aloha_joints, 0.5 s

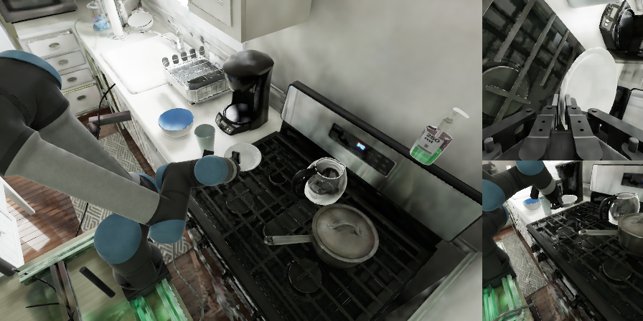R joints -218 -108 151 -148 -50 -157, 418 47 157, 55 39 -74, 61 42 67, 6. Camera 68 -461 886, 39 54 -74, 81 -59 0
[-3.798, -1.881, 2.630, -2.576, -0.879, -2.741, 0.08]

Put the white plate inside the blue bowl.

[-3.698, -1.879, 2.548, -2.511, -0.895, -2.725, 0.00]
